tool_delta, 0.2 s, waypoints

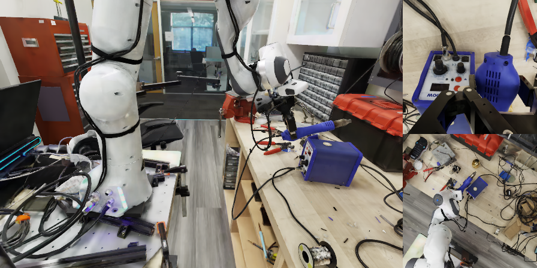R 367 330 694, 39 91 -9, 19 2 98, 56. Camera 465, 1 44 90, 100 -3 0

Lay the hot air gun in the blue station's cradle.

R487509520499496502461
